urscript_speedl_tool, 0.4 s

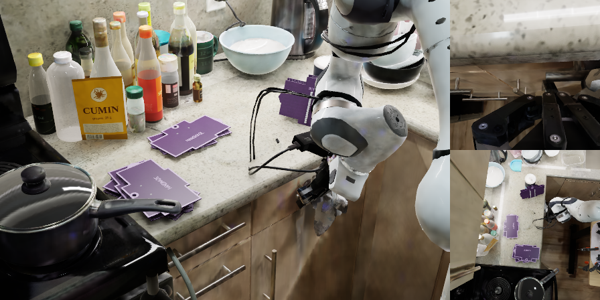R 179 857 1126, -43 83 35, 77 14 63, 1. Camera 764, 0 54 84, 100 0 0

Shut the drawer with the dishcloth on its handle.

speedl(in_tool([-0.003, -0.001, -0.006, 0.00, 0.00, 0.00]), a=5)
rq_move(255)
